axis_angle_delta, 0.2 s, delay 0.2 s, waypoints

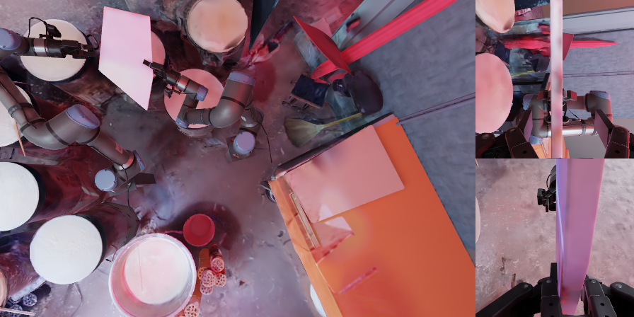R 476 6 1169, 63 76 19, -12 -15 98, 22. L 564 217 1217, -20 -96 -18, -11 -16 98, 70. Camera -156 -142 2408, 5 -12 -99, -28 -96 10

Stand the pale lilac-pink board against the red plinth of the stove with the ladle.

right position: 0.0 0.0 -0.1; rotation: 0.77 -0.20 0.60 0.2; gripper: 0.0
left position: -0.9 -5.4 -1.7; rotation: -0.96 -0.25 -0.12 1.4; gripper: 6.0
